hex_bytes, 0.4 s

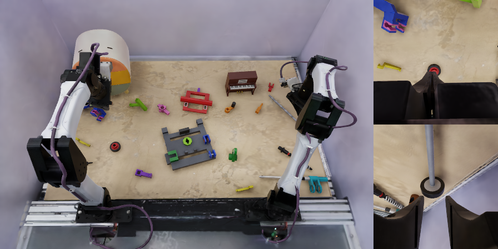R 497 899 550, -1 99 -12, 85 8 52, 32. L -298 783 516, -1 91 41, 100 1 1, 0. Camera 966, 0 87 49, 100 0 0

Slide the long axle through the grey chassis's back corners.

8087EB8E78087FA800A7880C8008027FF80D800FFF
